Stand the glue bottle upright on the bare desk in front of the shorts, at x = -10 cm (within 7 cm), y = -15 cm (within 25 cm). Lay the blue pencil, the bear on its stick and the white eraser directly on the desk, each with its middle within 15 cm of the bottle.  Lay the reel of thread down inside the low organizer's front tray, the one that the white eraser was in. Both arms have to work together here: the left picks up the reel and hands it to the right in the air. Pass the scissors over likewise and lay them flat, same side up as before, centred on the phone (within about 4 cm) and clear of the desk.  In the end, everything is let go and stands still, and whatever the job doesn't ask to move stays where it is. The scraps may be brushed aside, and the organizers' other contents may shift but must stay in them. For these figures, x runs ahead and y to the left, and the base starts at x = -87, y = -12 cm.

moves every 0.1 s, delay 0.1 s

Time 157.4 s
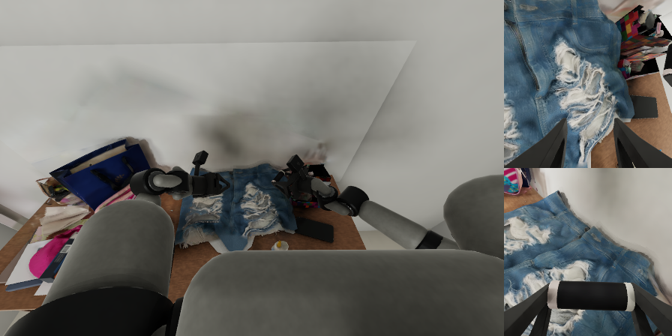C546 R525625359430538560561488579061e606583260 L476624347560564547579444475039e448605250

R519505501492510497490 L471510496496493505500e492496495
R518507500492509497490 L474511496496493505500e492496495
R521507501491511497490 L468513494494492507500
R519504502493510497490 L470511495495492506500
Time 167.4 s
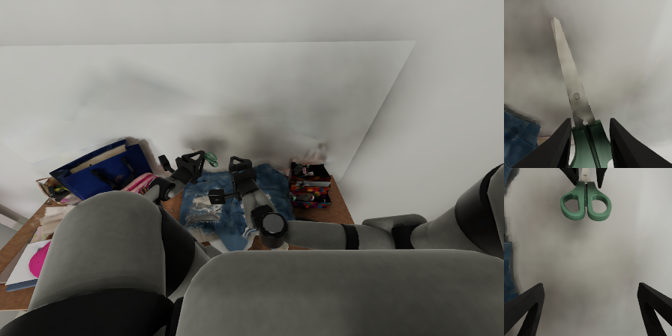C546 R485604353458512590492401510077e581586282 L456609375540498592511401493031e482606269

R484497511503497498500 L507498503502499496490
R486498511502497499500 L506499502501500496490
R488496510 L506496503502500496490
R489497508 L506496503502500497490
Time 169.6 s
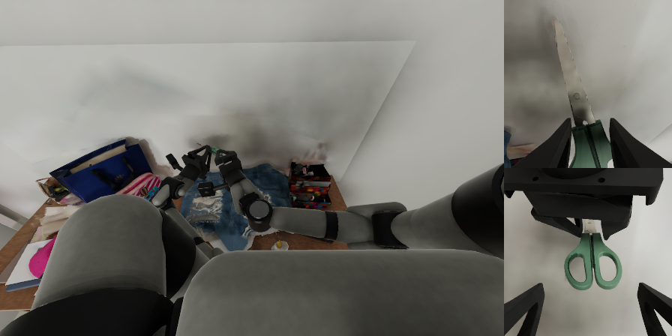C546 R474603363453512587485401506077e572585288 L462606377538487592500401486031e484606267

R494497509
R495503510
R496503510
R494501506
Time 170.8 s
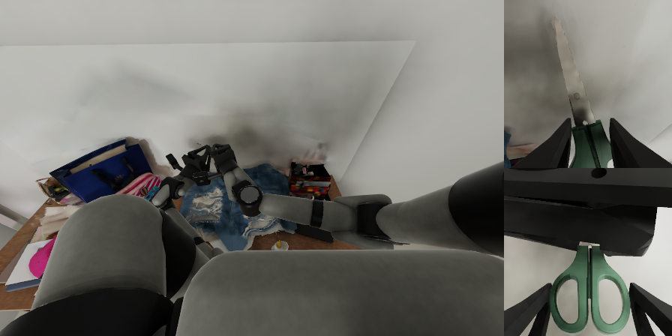C546 R470604371454515588483402508060e566584292 L461606378538487592500401486031e484606267

R500499499500500500460
R500500500500500499460
R500500500500500499460
hold
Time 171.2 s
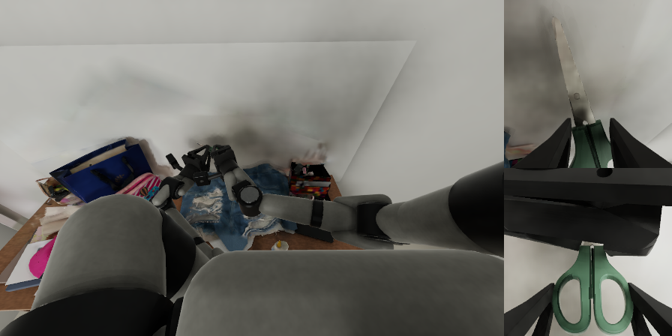C546 R470604371454516588483402508058e566583292 L461606378538487592500401486031e484606267

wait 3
L500499500500500500517
L500499500500500500517
L500499500500500500515
hold
hold
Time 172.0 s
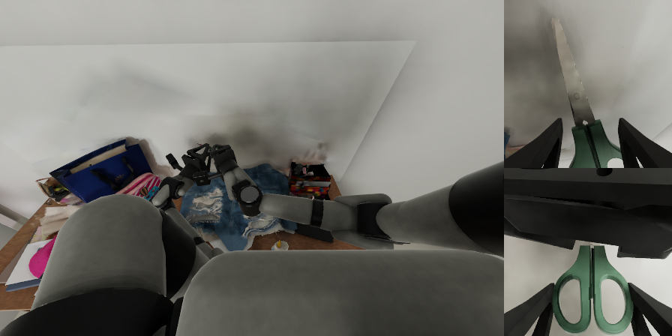C546 R470604372454516588482402509058e566583292 L461605378538487592500401486046e484606267

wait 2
L494500495
L489501489
L479503481
L475505476
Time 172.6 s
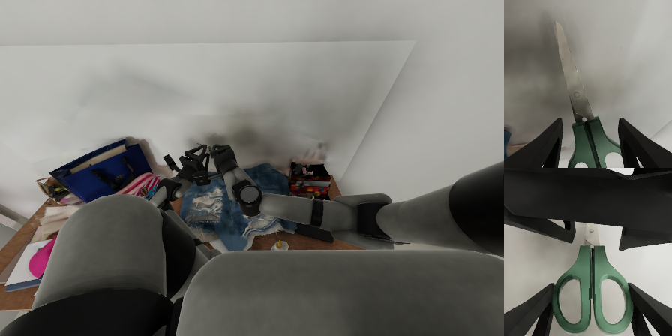C546 R469604372454516587482402509058e566583292 L459606375538487591500401486046e483607266

R510502496497500504490 L473505474
R521504492493500507490 L474505474
R521505493494500505490 L482503482e482504483
R528512493493501505490 L492502493e486504485
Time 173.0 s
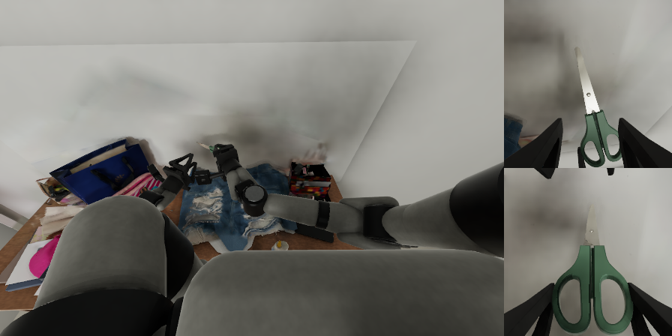C546 R471602370452516586488401512058e569584291 L449607366538487592500401486046e479608263

R532509489491501509490 L499503498
R533508489491501509490 L499502499
R535511490490501508490
R535511488490501509490
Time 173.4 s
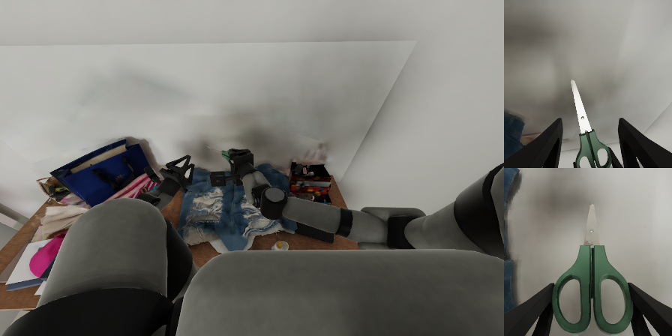C546 R482605366451521585499403523058e579586285 L448607364538487591500401486046e475609259

R533509489491501508490 Le493501492
R533511488490501508490 Le492501491
R535509487490501509490 L499501499
R533508488492501509490
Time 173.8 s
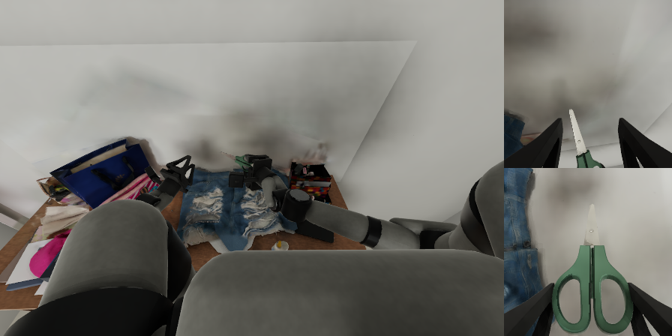C546 R497608362449527582513408538058e592585276 L448608364538487591500401486046e474609258

R533512487491501508490 L499498500
R533512486490501509490
R532510487491501508490
R532512486491501508490
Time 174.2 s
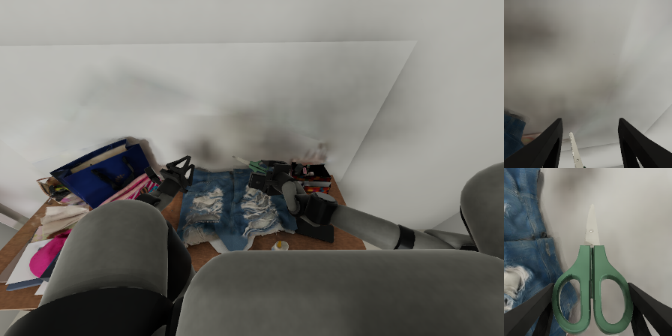C546 R508611358446529579524416548058e601583268 L448608364538487592500401486046e474609257

R533513484490501509490 Le495500495
R534514484490501508490 Le495500494
R533515484491500508490
R532515483491500509490
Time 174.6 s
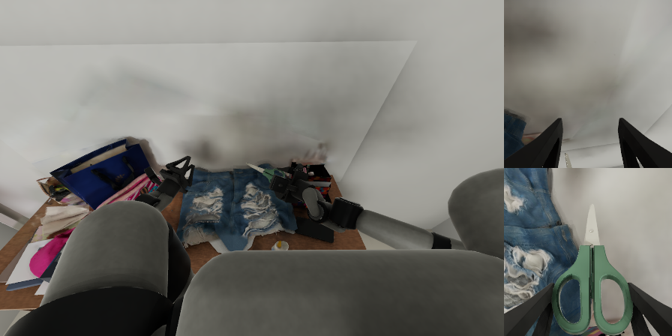C546 R522616352442533575536428560058e610576260 L447608364538488592500401487046e473610256

R533516483491501508490
R522512489494501504490
R521513489494501504490e508491490
R525514487492501508490e509489489
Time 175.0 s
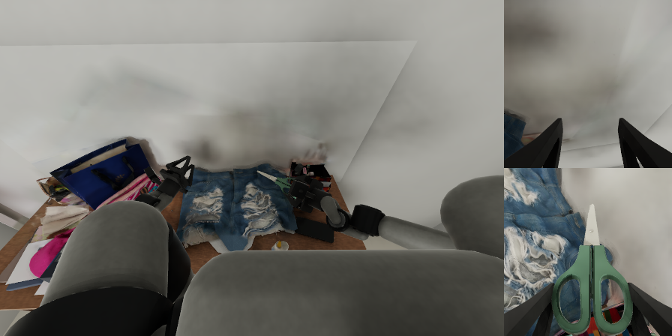C546 R532621347439534572543439566058e616569256 L447608364538487592500401486046e472610256

R531521482490501508490
R523518486493500504490
R522515488494500504490
R524514486493500507490
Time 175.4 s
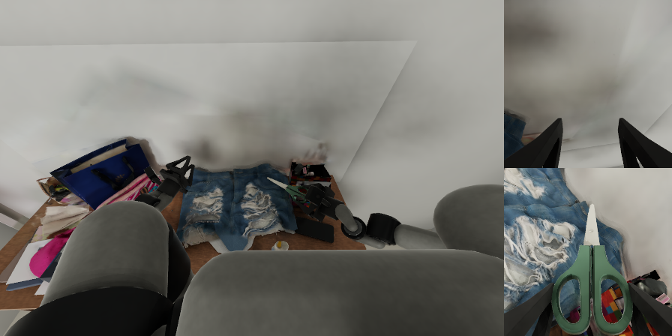C546 R541627342436535569550451571058e619565253 L447608364538487592500401486046e472610256

R531521483491501507490
R523517487493501504490
R520513488494500504490
R523513487493500507490
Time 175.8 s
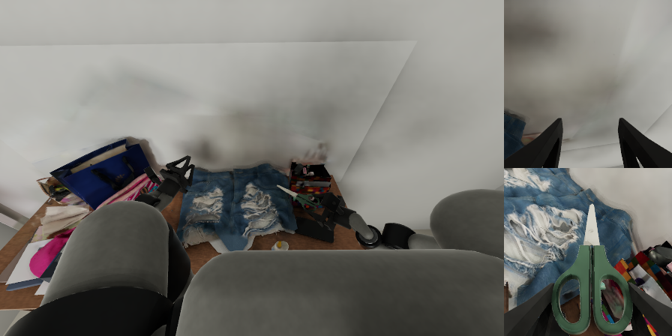C546 R550633337433535566555463575058e620562252 L447608364538487592500401486046e472610256

R532521484491501507490
R521515487493500505490
R519512488494500505490
R523512487494500507490
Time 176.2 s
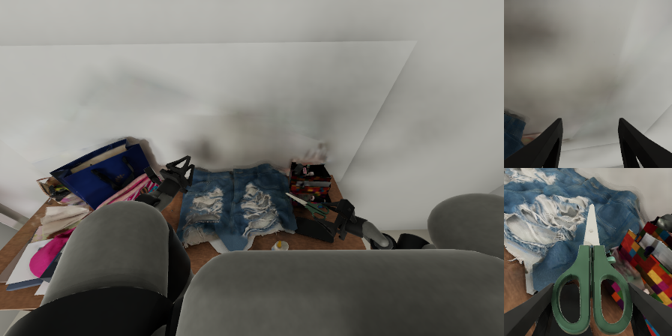C546 R559640332431536563558475578058e621561251 L447608364538487592500401486046e472610256

R532520483491501507490
R521514487494500505490
R517514490495500504490
R518518490495500506490
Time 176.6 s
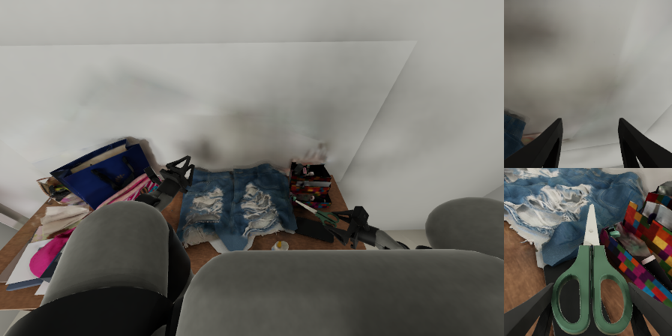C546 R569646327427535559560489580058e620563249 L447608364538487592500401486046e472610256

R522524488494501506490
R512517490495501505490
R503514497
R501515501
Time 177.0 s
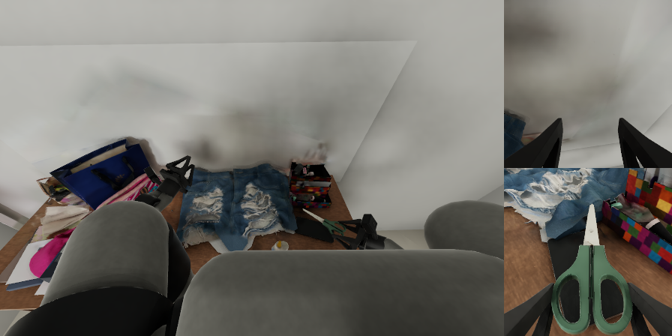C546 R575654323426535557561499580058e618568247 L447608364538487592500401486046e472610256

R501516500
R498514497
R498510498
R500507500
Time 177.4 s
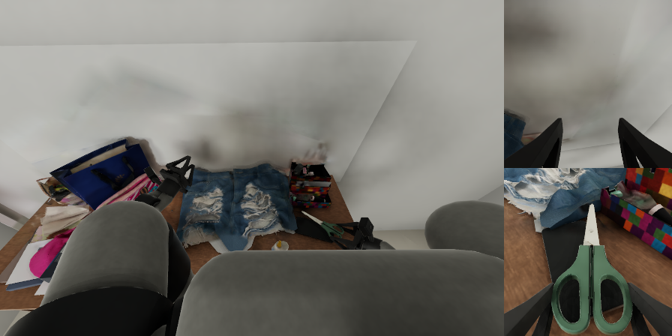C546 R576660323426534558561499579058e615575246 L447608364538487592500401486046e472610256

R501506499
R500506499
R500506498
R500506499
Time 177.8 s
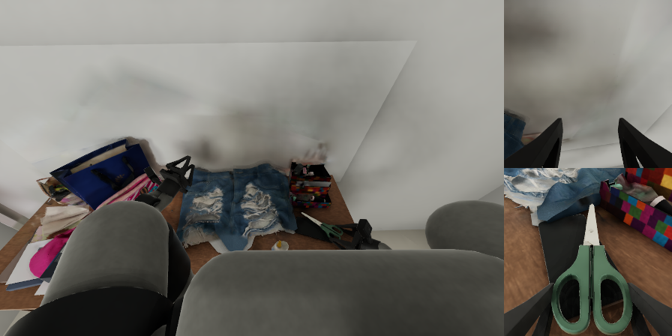C546 R576663323426534558561499579058e613578246 L447608364538487592500401486046e472610256

R500504499
hold
hold
hold
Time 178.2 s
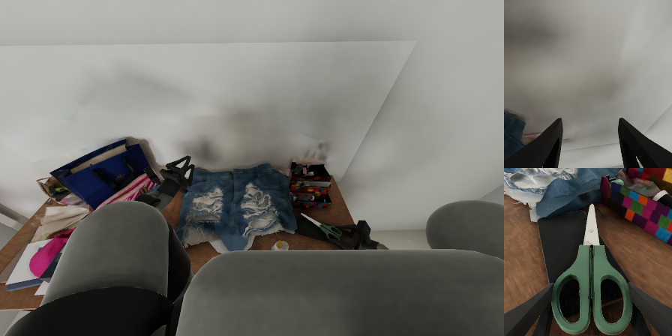C546 R576665324426534558561499579058e612580246 L447608364538487592500401486046e472610256

hold
hold
hold
hold
hold
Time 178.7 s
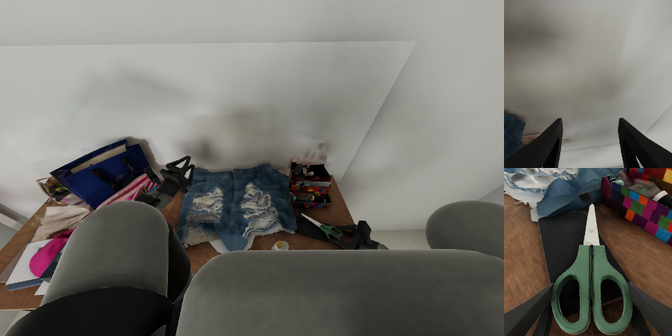C546 R576665323426534558561499579058e612580245 L447608364538487592500401486046e472610256

hold
R500499499500500501515
R500499499500500501515
R500500500500500500514
hold
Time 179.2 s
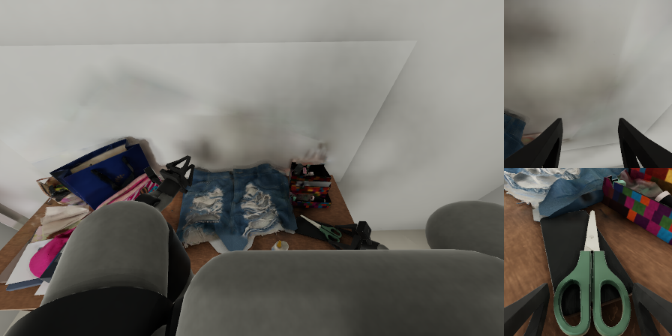C546 R576665323425534557560499580068e612580245 L447608364538487592500401486046e472610256

hold
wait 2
R500488501
R501477500
R506462496
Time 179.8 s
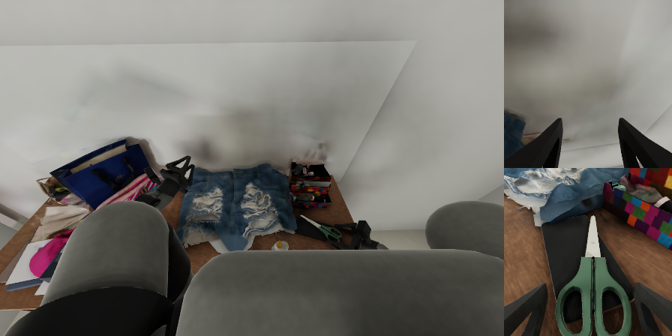C546 R575662323425532558560499580071e613577246 L447608364538487592500401486046e472610256

R514456493
R516452490
R516450489
R511469494
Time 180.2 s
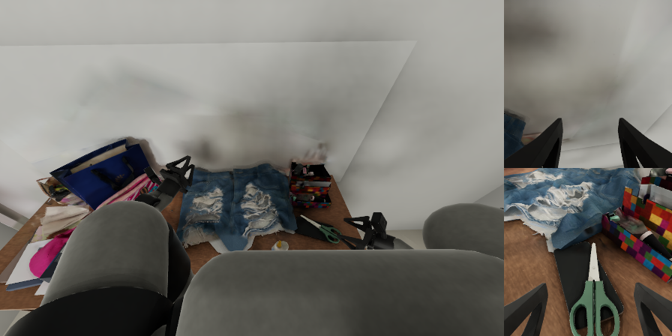C546 R577647321425532557561500579071e621561248 L447608364538487592500401486046e472610256

R507488500
R501498501
hold
hold
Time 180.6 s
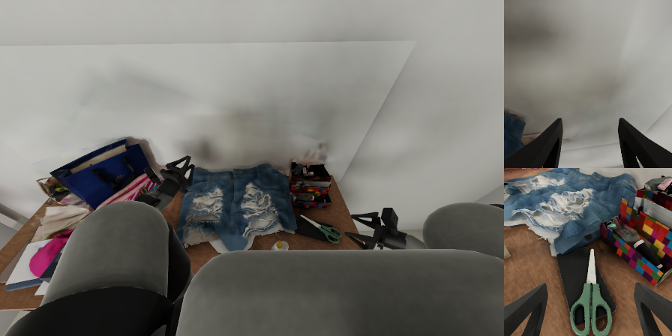C546 R580639319425534556560499580071e623551251 L447608364538487592500401486046e472610256

hold
hold
hold
hold
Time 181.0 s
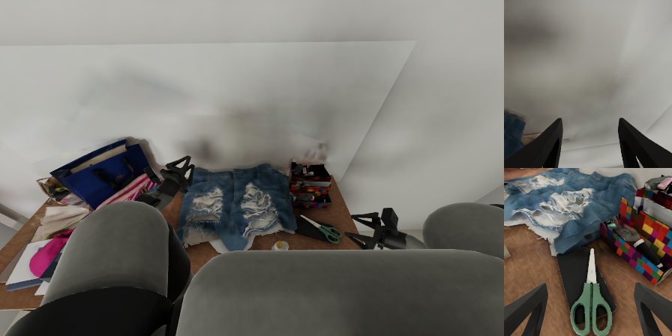C546 R580639319425534557560499580071e623551251 L447608364538487592500401486046e472610256

hold
hold
hold
hold
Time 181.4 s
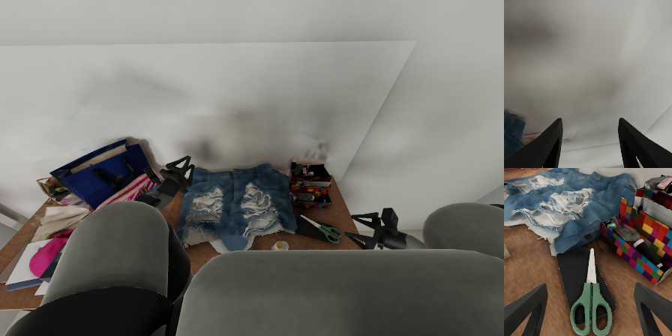C546 R580639319425534557560499580071e623551251 L447608364538487592500401486046e472610256

hold
hold
hold
hold
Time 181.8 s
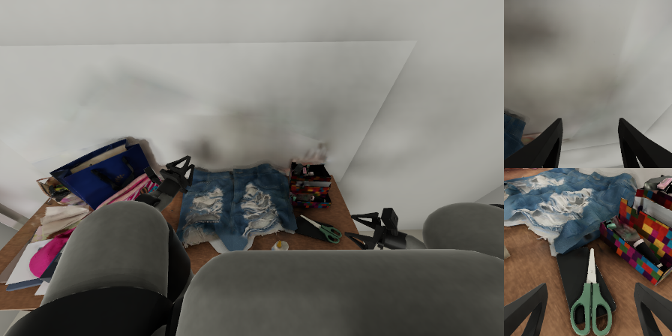C546 R580639319425534557560499580071e623551251 L447608364538487592500401486046e472610256

done
